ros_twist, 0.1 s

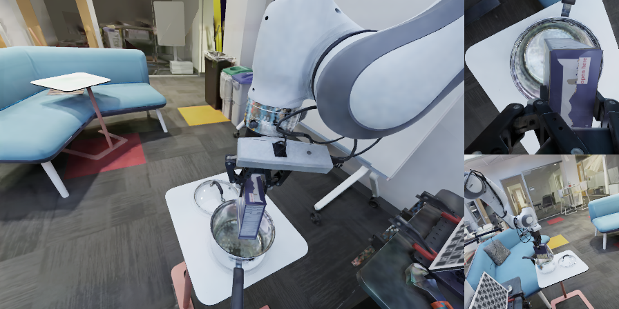R 430 417 229, -1 0 -100, 52 86 -1, 44. Camera 222 643 537, 66 -49 -57, -53 -84 11

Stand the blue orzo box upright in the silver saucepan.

twist: {linear: {x: 0.005, y: 0.001, z: -0.030}, angular: {x: 0.00, y: 0.00, z: 0.00}}
gripper: {position: 0.004}
